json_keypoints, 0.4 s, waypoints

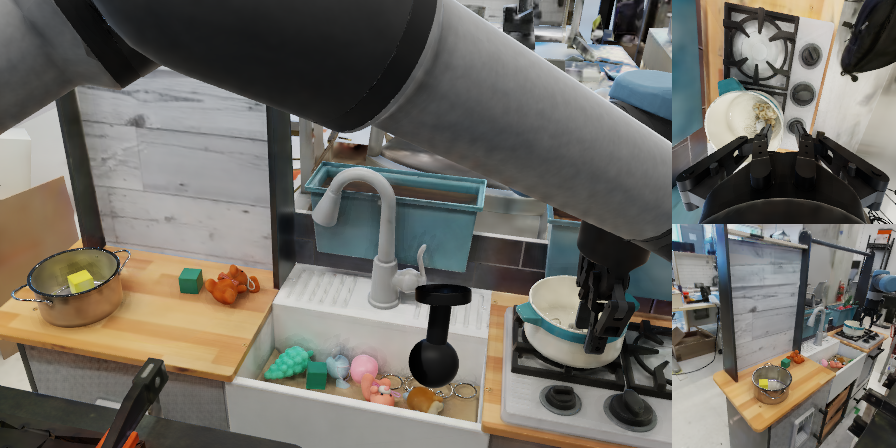R 635 -539 103, 0 1 -100, -98 -18 0, 38. Camera -14 -412 583, 83 24 -50, 28 -96 0
{"arm": {"points": [634.4, -539.8, 223.3, 663.1, -533.8, 103.5, 606.4, -544.1, 103.2]}}

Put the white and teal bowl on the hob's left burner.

{"arm": {"points": [617.8, -527.2, 291.3, 670.5, -517.7, 171.8, 567.1, -536.2, 170.9]}}
